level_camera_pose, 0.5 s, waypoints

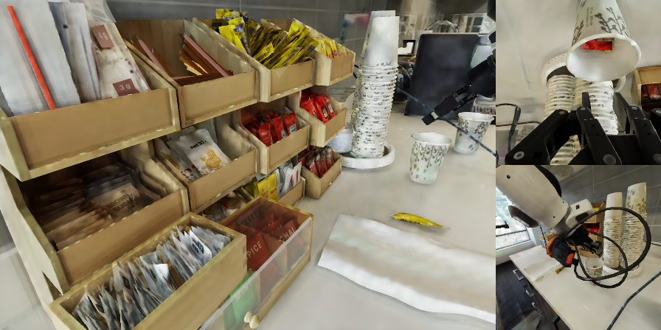R 441 212 713, -44 74 50, -74 2 -68, 33. Camera 375, -1 42 91, 100 2 0
R610553428456574550426502432033

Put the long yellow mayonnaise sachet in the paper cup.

R587555394489599511444503417033
